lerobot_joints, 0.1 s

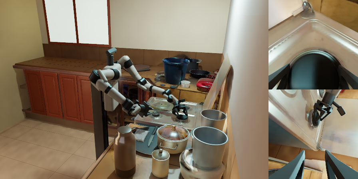R joints -12 105 -27 -111 -20 -44 16, 453 -313 150, 60 69 -42, 40 20 90, 32. L joints -30 -4 -25 -63 1 24 -33, 683 -103 32, 48 -71 -51, -83 -56 0, 74. Torso joints 710. Base. Camera 652 -1643 807, -23 91 -34, 97 24 0
{"right_j1.pos": -12.2, "right_j2.pos": 105.3, "right_j3.pos": -27.4, "right_j4.pos": -111.2, "right_j5.pos": -19.8, "right_j6.pos": -43.7, "right_j7.pos": 15.6, "right_grip.pos": 35, "left_j1.pos": -30.4, "left_j2.pos": -4.5, "left_j3.pos": -25.2, "left_j4.pos": -62.9, "left_j5.pos": 1.2, "left_j6.pos": 24.3, "left_j7.pos": -33.1, "left_grip.pos": 82, "t1.pos": 709.6, "forward.pos": 0.0, "left.pos": 0.0, "turn_left.pos": 0.0}

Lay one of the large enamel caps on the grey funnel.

{"right_j1.pos": -12.2, "right_j2.pos": 105.3, "right_j3.pos": -27.4, "right_j4.pos": -111.2, "right_j5.pos": -19.8, "right_j6.pos": -43.7, "right_j7.pos": 15.6, "right_grip.pos": 36, "left_j1.pos": -30.4, "left_j2.pos": -4.5, "left_j3.pos": -25.2, "left_j4.pos": -62.9, "left_j5.pos": 1.2, "left_j6.pos": 24.4, "left_j7.pos": -33.1, "left_grip.pos": 43, "t1.pos": 709.6, "forward.pos": 0.0, "left.pos": 0.0, "turn_left.pos": 0.0}
